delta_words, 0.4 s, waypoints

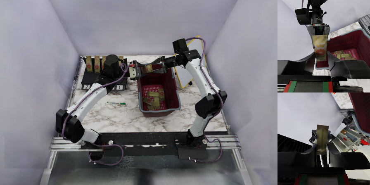R 63 584 489, -94 33 -6, 27 64 -72, 31. L 36 600 488, 98 6 20, 13 56 -82, 43. Camera 957, 0 87 50, 100 0 0

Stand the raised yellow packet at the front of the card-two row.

R close 5 L away 3 tipnear 1 ccw 1 close 13
